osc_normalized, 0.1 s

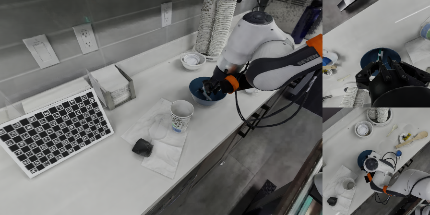R 539 89 83, 22 -9 -97, 39 92 0, 27. Camera 268 600 567, 52 -42 -74, -63 -78 0

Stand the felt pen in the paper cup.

[-0.001, -0.005, -0.027, -0.001, 0.007, 0.004, 0.37]
